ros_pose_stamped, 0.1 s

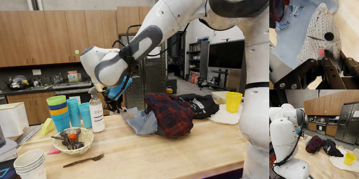R 440 368 145, 28 -32 -91, -59 69 -42, 19. Camera -210 433 418, 94 -23 -25, -25 -96 -7
pose: {position: {x: 0.4398, y: 0.3684, z: 0.1445}, orientation: {x: -0.340, y: 0.915, z: -0.204, w: 0.075}}
gripper: {position: 0.0191}

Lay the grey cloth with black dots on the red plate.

pose: {position: {x: 0.4209, y: 0.3338, z: 0.1815}, orientation: {x: -0.322, y: 0.921, z: -0.206, w: 0.072}}
gripper: {position: 0.0000}
